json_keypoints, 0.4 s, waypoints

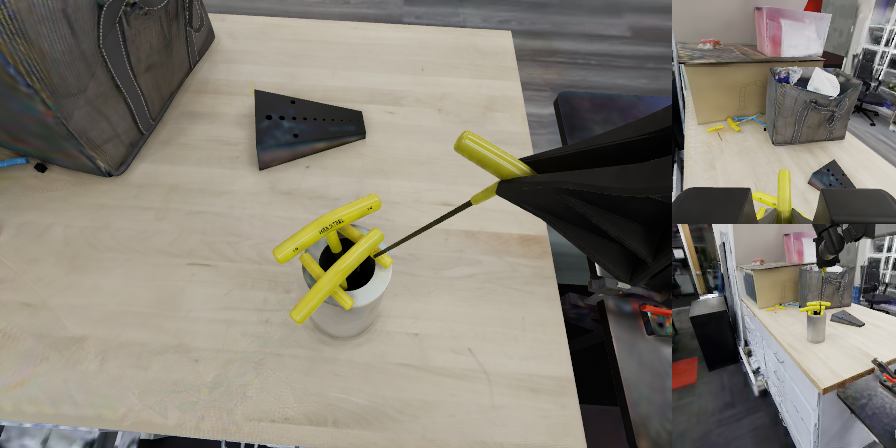R 386 148 385, 87 -46 -16, -46 -89 7, 10. Camera 483 277 574, 3 -46 -89, -100 -7 1
{"arm": {"points": [281.6, 203.7, 404.1, 393.0, 161.4, 383.6, 379.3, 134.9, 385.7]}}

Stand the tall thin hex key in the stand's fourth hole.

{"arm": {"points": [294.1, 161.0, 486.9, 404.0, 117.0, 464.9, 394.9, 99.2, 464.0]}}
